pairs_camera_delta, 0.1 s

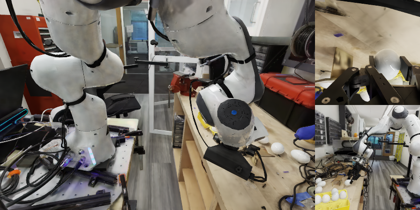R 302 180 612, 38 47 79, -77 -30 56, 44. Camera 467, 2 -90 -44

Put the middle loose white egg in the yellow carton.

position x=+4 y=-63 z=+0 rotation rx=+6.0 ry=-2.3 rz=+7.6 grip=-13
